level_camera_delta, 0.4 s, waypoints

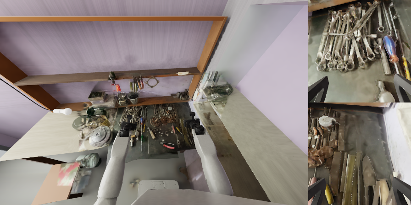R 344 725 446, 8 61 79, 99 -14 1, 89. L -229 749 429, -8 64 76, 99 14 -2, 89. Base. Camera 924, 0 73 69, 100 0 0

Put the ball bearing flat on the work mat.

R500500500500500500500 B520498500
